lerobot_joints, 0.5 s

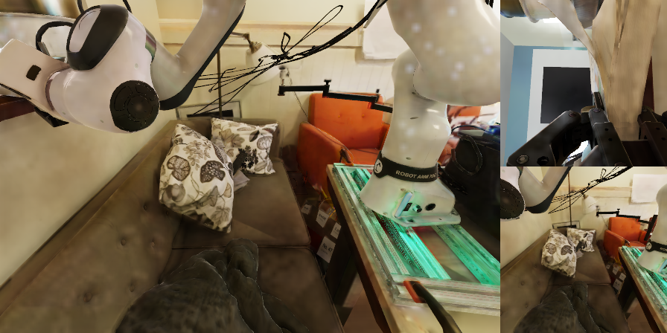R joints 1 34 17 -98 -137 124 50, 839 107 12, 94 -34 0, -1 -2 -100, 24. Camera 329 484 78, 10 -86 -50, -99 -12 0
{"j1.pos": 1.1, "j2.pos": 33.9, "j3.pos": 16.8, "j4.pos": -97.7, "j5.pos": -137.0, "j6.pos": 124.0, "j7.pos": 50.0, "grip.pos": 27}

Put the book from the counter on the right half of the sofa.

{"j1.pos": -0.2, "j2.pos": 25.3, "j3.pos": 17.8, "j4.pos": -107.3, "j5.pos": -135.0, "j6.pos": 123.7, "j7.pos": 51.1, "grip.pos": 0}
